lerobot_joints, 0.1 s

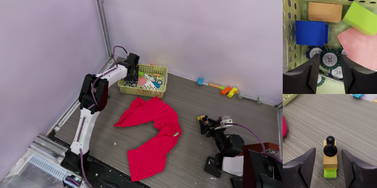R joints 4 116 36 74 -31 -2, 446 -182 62, 81 58 -8, 58 -82 -1, 48. L joints -2 138 114 -30 -14 -18, 578 315 25, 57 21 -79, 35 -94 0, 38. Camera -12 -10 803, 53 23 -82, 40 -92 0
{"right_j1.pos": 4.4, "right_j2.pos": 116.4, "right_j3.pos": 36.2, "right_j4.pos": 74.3, "right_j5.pos": -30.5, "right_j6.pos": -2.5, "right_grip.pos": 54, "left_j1.pos": -1.9, "left_j2.pos": 138.3, "left_j3.pos": 113.7, "left_j4.pos": -30.0, "left_j5.pos": -13.8, "left_j6.pos": -17.8, "left_grip.pos": 43}

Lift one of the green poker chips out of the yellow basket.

{"right_j1.pos": 2.5, "right_j2.pos": 106.0, "right_j3.pos": 33.9, "right_j4.pos": 67.1, "right_j5.pos": -32.3, "right_j6.pos": -2.6, "right_grip.pos": 54, "left_j1.pos": -2.0, "left_j2.pos": 136.3, "left_j3.pos": 116.8, "left_j4.pos": -34.0, "left_j5.pos": -13.6, "left_j6.pos": -17.4, "left_grip.pos": 35}
